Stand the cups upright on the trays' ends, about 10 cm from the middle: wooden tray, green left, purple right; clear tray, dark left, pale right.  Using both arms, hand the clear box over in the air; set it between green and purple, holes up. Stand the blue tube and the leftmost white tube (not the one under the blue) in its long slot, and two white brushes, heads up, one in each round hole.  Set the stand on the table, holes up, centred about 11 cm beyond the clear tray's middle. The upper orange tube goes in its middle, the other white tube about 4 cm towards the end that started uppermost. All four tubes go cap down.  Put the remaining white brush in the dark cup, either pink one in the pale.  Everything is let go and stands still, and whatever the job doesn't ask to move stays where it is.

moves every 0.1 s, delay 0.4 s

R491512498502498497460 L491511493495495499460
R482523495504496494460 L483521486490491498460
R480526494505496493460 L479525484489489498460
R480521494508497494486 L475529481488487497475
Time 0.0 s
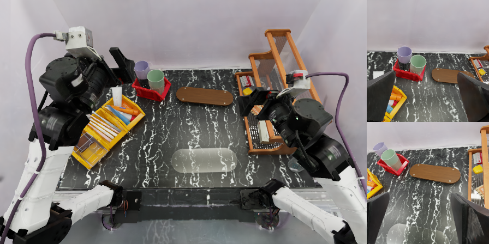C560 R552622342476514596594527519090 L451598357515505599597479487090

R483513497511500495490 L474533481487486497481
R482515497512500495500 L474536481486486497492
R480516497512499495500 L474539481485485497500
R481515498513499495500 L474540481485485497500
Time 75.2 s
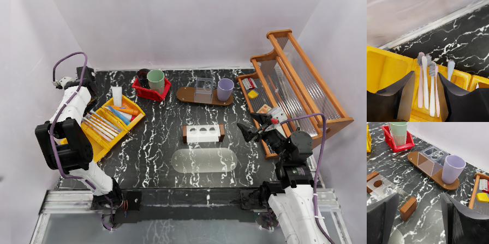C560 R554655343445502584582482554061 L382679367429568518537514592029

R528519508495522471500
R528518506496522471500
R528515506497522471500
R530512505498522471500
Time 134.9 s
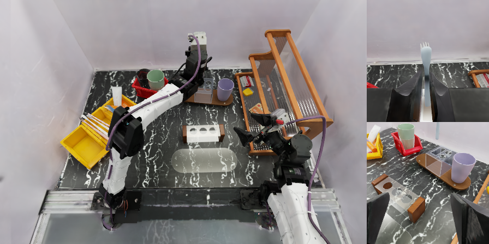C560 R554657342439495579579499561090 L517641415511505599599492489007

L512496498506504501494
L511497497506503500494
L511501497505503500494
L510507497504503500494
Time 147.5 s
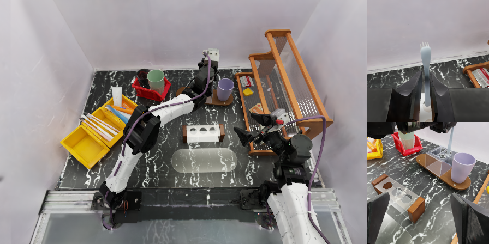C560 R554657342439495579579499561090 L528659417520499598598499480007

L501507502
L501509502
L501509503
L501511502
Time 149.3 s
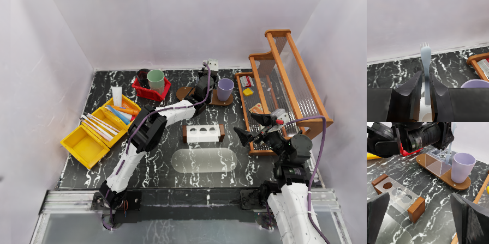C560 R554657342439495579579499561090 L529670418520499598598499480007

hold
hold
hold
hold
hold
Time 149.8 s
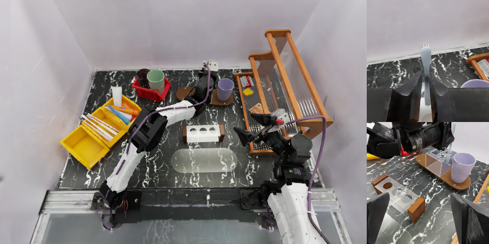C560 R554657342439495579579499561090 L529671418520498598598499480007

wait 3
L504503499500500503494
L507507498500499507494
L509510498500499508494
L510508498501498509494
L507505497500498508494
L503505497500498507494
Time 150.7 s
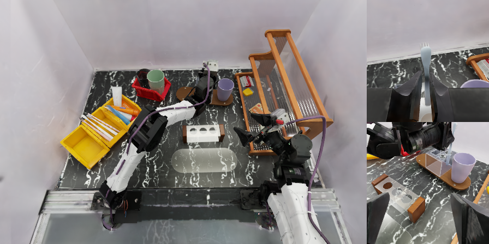C560 R554657342439495579579499561090 L530672418520499598598500480007

L500505498499498506532
L500505498499498506532
L500505499499498505527
L500504498499498505500
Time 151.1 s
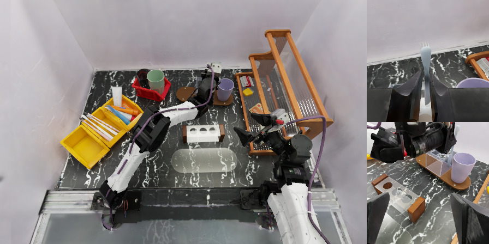C560 R554657342439495579579499561090 L532672418520498598598503480007

L499502498499498505500
L499500498499498504500
L499500498499498504500
L498494485499499504500
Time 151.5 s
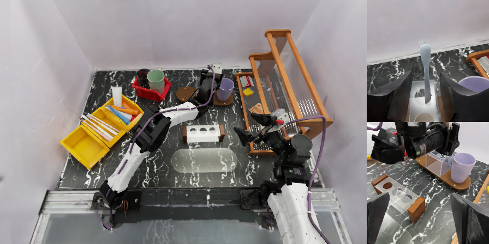C560 R554657342439495579579499561090 L532674418520498598598504480037

L496487472499499504500
L495485468499498504500
L488468463500496501500
L481453462502494497500
L476455467502492496500
L467463471500489494500
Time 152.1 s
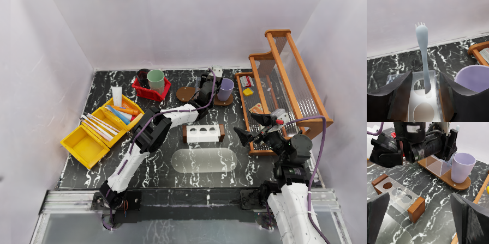C560 R554657342439495579579499561090 L532680411521505598597508479037

L461475475497486493500
L453488474494484493500
L462490481495486495500
L461490479494486495500
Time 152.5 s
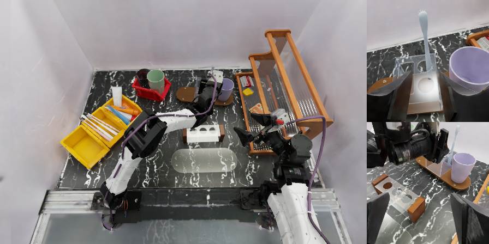C560 R554657342439495579579499561090 L528672403518504598598507482037

L459493478493485495500
L452498472490483495500
L461495477493486496500
L459495477493486496500
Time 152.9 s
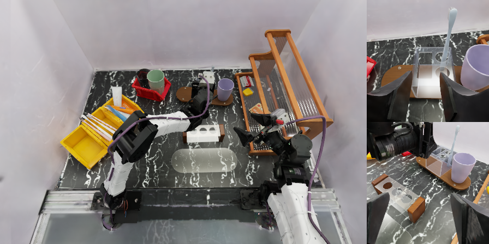C560 R554657342439495579579499561090 L518671397507508599600501493037

L456499476492485497500
L449505473489483497500
L444503473489482497488
L442503474489481497488
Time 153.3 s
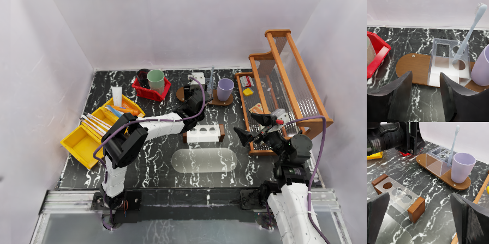C560 R554657342439495579579499561090 L507671391496515599600494505037

L443504476490482498491
L440507479489481499500
L438509479489481499500
L440508479489482500500
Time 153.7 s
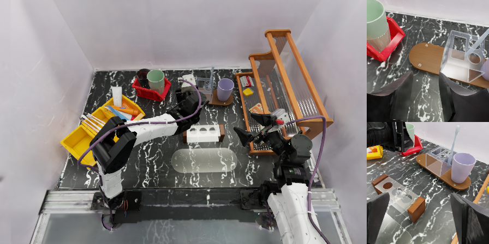C560 R554657342439495579579499561090 L498672384487524596598489516026

L437507479489482500500
L436506479489482500500
L434507479488481500500
L449506482490486501500
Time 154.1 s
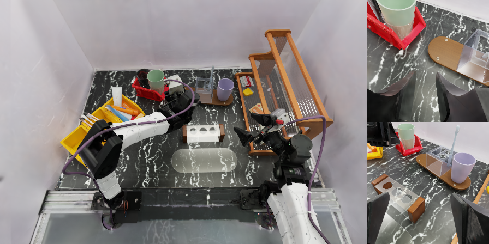C560 R554657342439495579579499561090 L484673380474535590593484533026

L452507483489487500500
L452507484489488500500
L444505484488486499500
L453501486491488499500
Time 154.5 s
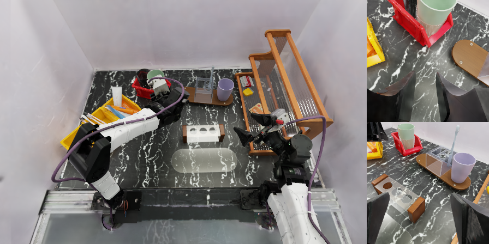C560 R554657342439495579579499561090 L470674378463542583587484547026

L454500486491489499500
L455501487490489499500
L448501489489487498500
L454499489491489499500
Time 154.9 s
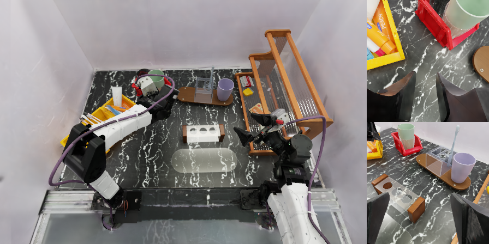C560 R554657342439495579579499561090 L457677377455551573579485559026

L457496490491489498500
L458495491491490498500
L453494492491488497500
L449496492490487498500
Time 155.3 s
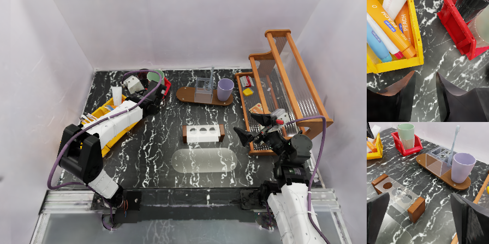C560 R554657342439495579579499561090 L445680377449558564571487569026

L455499490489489498500
L464501490489491499500
L475503489490494500500
L479504489490495501500
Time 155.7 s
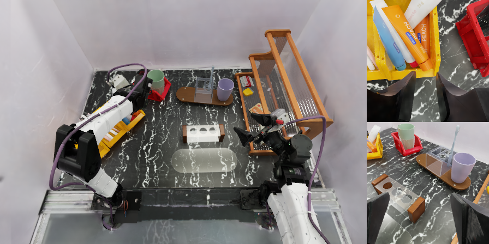C560 R554657342439495579579499561090 L432679377445563555562487577026

L481502488491496501500
L480500490492496501500
L480500490493496501500
L483499490493496502500
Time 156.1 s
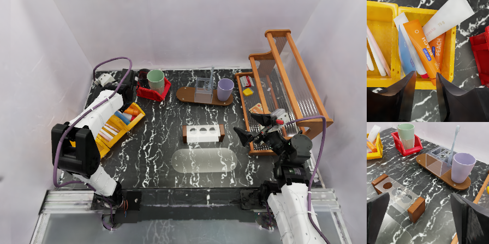C560 R554657342439495579579499561090 L424680377444568547555489582026

L485500490493497502500
L485499490493497502500
L484499490493497502500
L485498490493497502500
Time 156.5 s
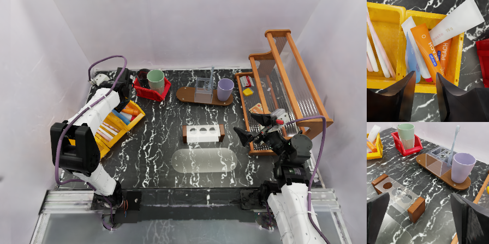C560 R554657342439495579579499561090 L420680377443570543552489585026

L489498490493498502500
L492499489494499502500
L493499489494500503500
L493499489494500503500
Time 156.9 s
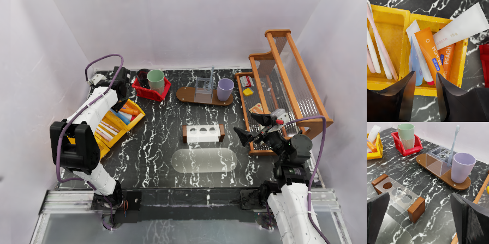C560 R554657342439495579579499561090 L417681378443572540549490586026

L493498489494499503500
L493498489495499503500
L492498489495499503500
L492498489495499503500
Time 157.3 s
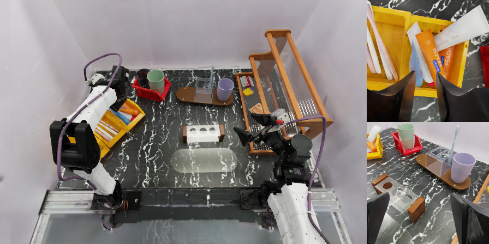C560 R554657342439495579579499561090 L417681378444572540549491587026

L492498489495499503500
L493498489495499503500
L493498489495499503500
L493498489495499503500
L493498489495499503500
L493498489495499503500
L493498490495500503500
L494497493497500503500
L495496496498500503500
L496496498
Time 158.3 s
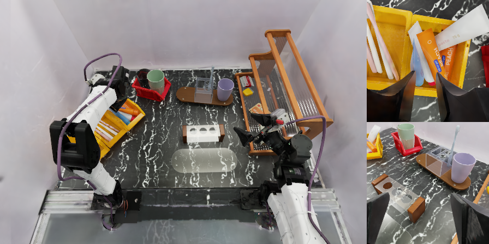C560 R554657342439495579579499561090 L417681376443573538549493587026

L496496498
L496496499
L496496499
L496496499
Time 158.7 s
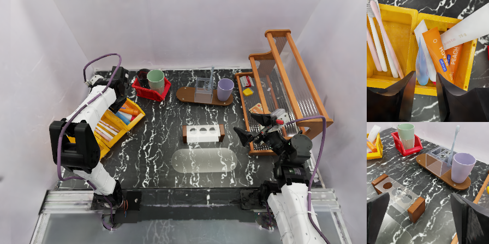C560 R554657342439495579579499561090 L416681375443574536549495587026

L496496499
L496496499
L497496499
L497497499
L498497500
L498498500
L499498500
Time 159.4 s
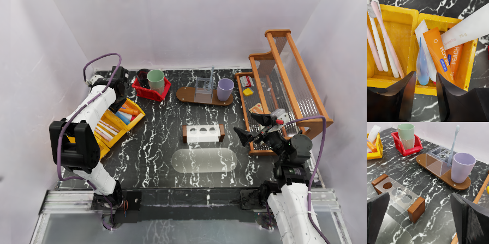C560 R554657342439495579579499561090 L416681375442573536549495587026

hold
hold
L493506501
L487513502500499502500
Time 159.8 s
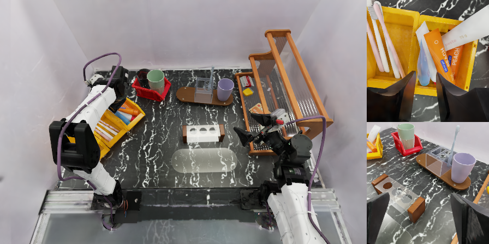C560 R554657342439495579579499561090 L416681375442573536549496587026

L483519505
L482524507
L486523509
L490521509
L496516507
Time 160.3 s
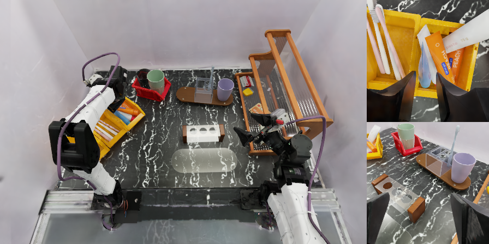C560 R554657342439495579579499561090 L413682375441573535548496588026

L500512505
L502510503
L502510502
L502511501
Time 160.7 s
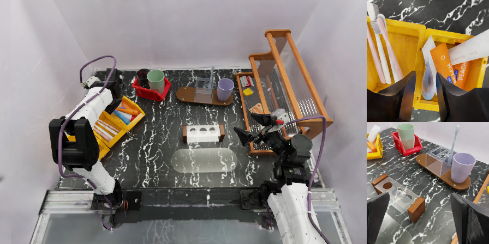C560 R554657342439495579579499561090 L408686377439572535547497588026

L502511500
L502511500500501499474
L502511500500501499474
L502511500500501499485
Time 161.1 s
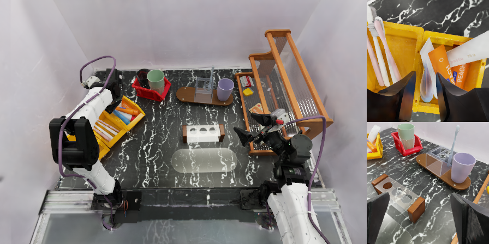C560 R554657342439495579579499561090 L408685378439571536548497588026

L502511500500501499492
L502511500500501499492
L502511500499501499492
L508499499
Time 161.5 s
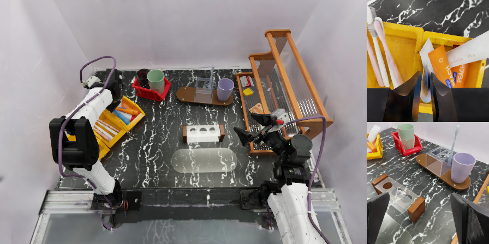C560 R554657342439495579579499561090 L408686378439571536548497588009

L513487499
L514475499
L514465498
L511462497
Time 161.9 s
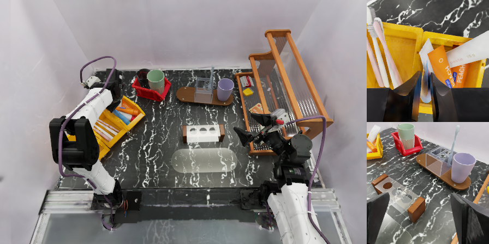C560 R554657342439495579579499561090 L408686378439571536548497588009

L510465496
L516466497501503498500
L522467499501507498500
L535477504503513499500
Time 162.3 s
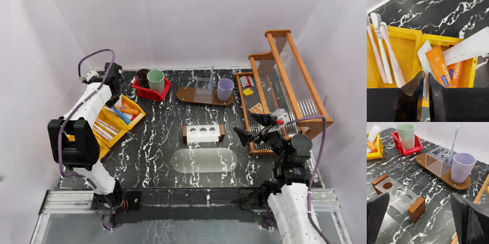C560 R554657342439495579579499561090 L410676379439570536549497587000

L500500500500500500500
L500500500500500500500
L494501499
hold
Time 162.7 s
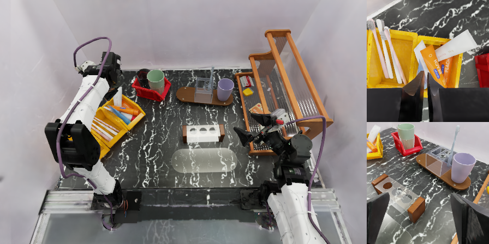C560 R554657342439495579579499561090 L414664380441569541552494585000

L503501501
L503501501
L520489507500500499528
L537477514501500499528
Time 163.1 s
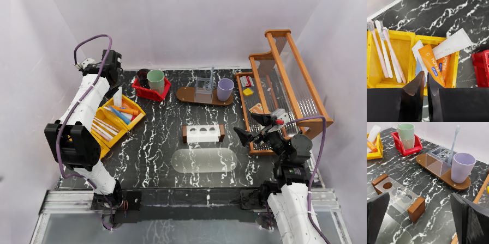C560 R554657342439495579579499561090 L413664380440569541552495585000

L550480515502501499523
L554495506
L537510494498498499500
L520524487499497499500
L507534484501497499500
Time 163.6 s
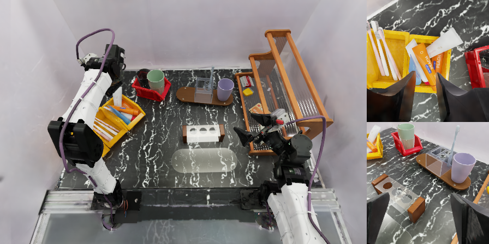C560 R554657342439495579579499561090 L424656386442568546555491583027

L502531486502497499500
L496525490507498498500
L492520495511499497500
L489520493510499497500
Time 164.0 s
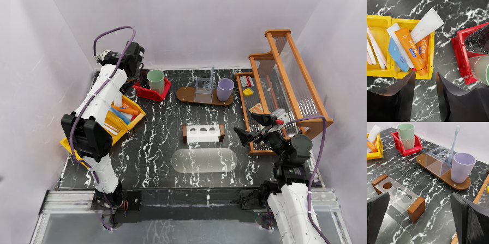C560 R554657342439495579579499561090 L431663382442570542556496583027

L485517496509500497500
L483513501509500498500
L483514500507501498500
L490509501505502498500
